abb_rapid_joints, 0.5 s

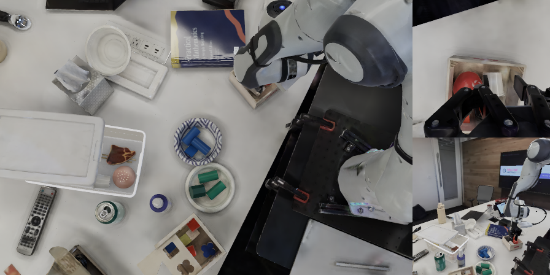R joints -24 31 -3 -143 28 164 -33, 341 -184 90, -10 17 -98, 40 91 12, 42. Camera 355 257 1264, 7 -19 -98, -93 -38 0
MoveAbsJ [-23.9,31.3,-3.0,-143.2,28.5,164.2,-32.6], vmax, fine, tool0;
g_MoveTo 42.0;

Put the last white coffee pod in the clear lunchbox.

MoveAbsJ [-23.2,31.7,-3.0,-143.5,27.9,165.9,-33.6], vmax, fine, tool0;
g_MoveTo 42.4;
